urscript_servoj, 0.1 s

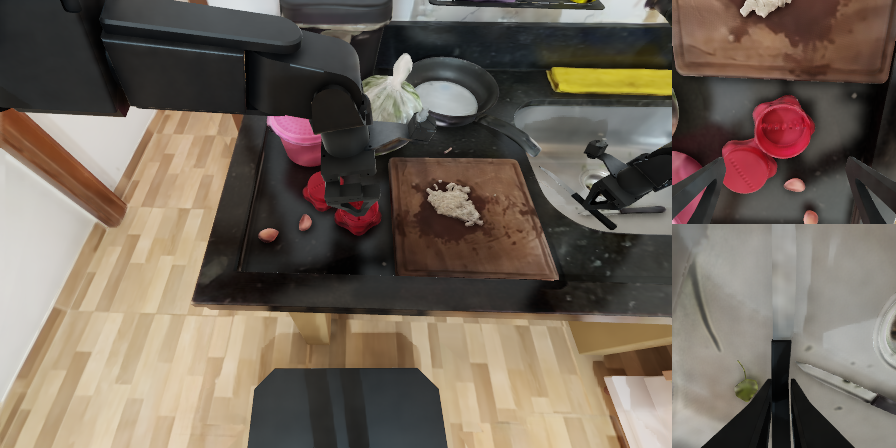R joints -58 38 90 -4 -64 57 31, 588 -538 -104, 12 9 -99, 48 -88 -2, 14. L joints 83 -22 -102 100 79 -10 -65, 493 -4 96, 0 -20 -98, -100 -1 0, 95. Torso joints 28. Base. Camera 217 26 452, 50 1 -86, 0 -100 -1
servoj([-1.0110, 0.6682, 1.5626, -0.0719, -1.1145, 0.9909, 0.5406]) # right
rq_move(220) # right
servoj([1.4534, -0.3834, -1.7814, 1.7419, 1.3739, -0.1695, -1.1306]) # left
rq_move(14) # left
set_torso([0.028])
set_base([0.000, 0.000, 0.0000])

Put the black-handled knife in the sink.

servoj([-1.0110, 0.6682, 1.5608, -0.0714, -1.1129, 0.9909, 0.5406]) # right
rq_move(234) # right
servoj([1.4554, -0.3842, -1.7733, 1.7451, 1.3777, -0.1695, -1.1443]) # left
rq_move(10) # left
set_torso([0.031])
set_base([0.000, 0.000, 0.0002])
